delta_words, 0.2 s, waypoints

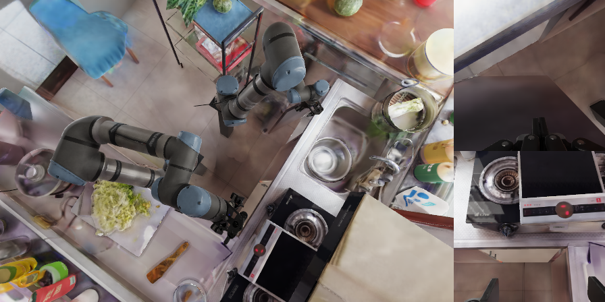R 32 813 -117, 39 89 -25, -55 1 -83, 88. L 471 1283 475, 0 100 -1, -89 0 -46, 4. Camera 1888, 0 99 16, 100 0 0

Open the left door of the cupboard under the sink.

L right 1 down 8 near 1 open 1
